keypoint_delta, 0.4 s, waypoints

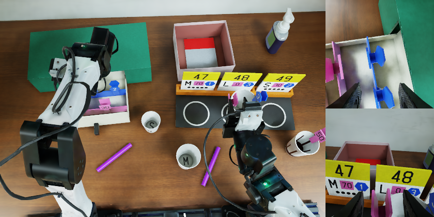R 217 703 284, -4 17 99, 100 -8 5, 37. L -251 753 371, -53 83 17, 6 -16 99, 37. Camera 897, 1 93 36, 100 -1 0

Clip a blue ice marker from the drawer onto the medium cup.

R500500500496500500505499500 L483519517500510472511503480
